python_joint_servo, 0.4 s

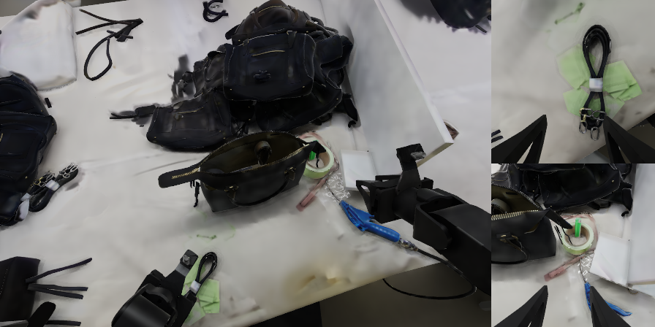R joints -30 63 85 -134 -61 -58 13, 421 -231 248, 72 20 -67, 27 -96 0, 44. L joints -4 -45 -84 123 1 58 -72, 207 189 117, 25 6 -97, -47 -87 -17, 59. Torso joints 0. Base. Camera 218 26 675, 49 2 -87, 3 -100 -1
right.servo_j([-0.522, 1.101, 1.485, -2.334, -1.068, -1.015, 0.221])
right.gripper.move(0.044)
left.servo_j([-0.066, -0.794, -1.466, 2.153, 0.023, 1.008, -1.255])
left.gripper.move(0.059)
torso.move(0.000)
base.move(0.000, 0.000, 0.000)

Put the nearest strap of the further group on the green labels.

finish()
